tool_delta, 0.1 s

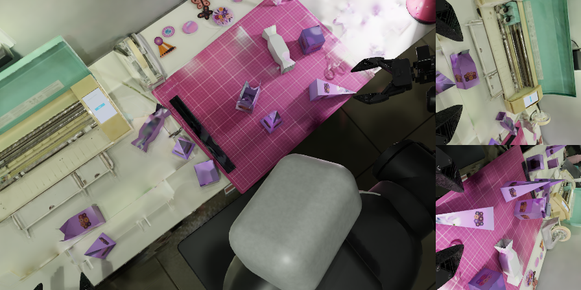R 412 1051 399, -87 49 -1, 0 2 100, 80. L -366 891 -136, -21 56 80, 97 1 25, 92. Camera 1130, 0 98 19, 100 0 0

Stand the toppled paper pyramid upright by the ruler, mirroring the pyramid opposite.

R499501510500500499499
